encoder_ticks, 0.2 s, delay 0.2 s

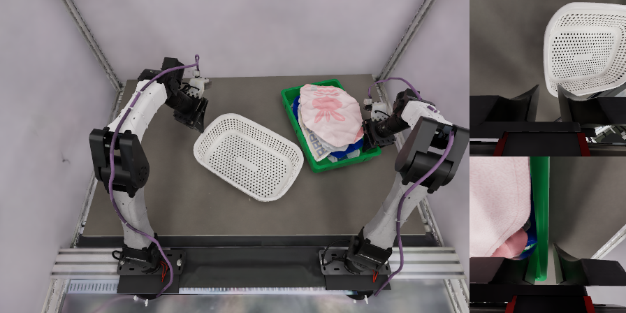R joints -24 122 91 -48 -16 -35, 392 -441 21, 25 20 -95, 24 -96 -14, 32. L joints -10 117 107 -62 22 18, 416 175 139, 20 -42 -89, -56 -79 24, 40. Camera -110 18 860, 49 3 -87, 0 -100 -4
1780,3436,3078,1496,1861,1650,32,1931,3379,3269,1337,2296,2256,40

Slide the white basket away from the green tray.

1767,3398,3002,1625,1785,1687,32,1931,3379,3269,1337,2296,2256,40
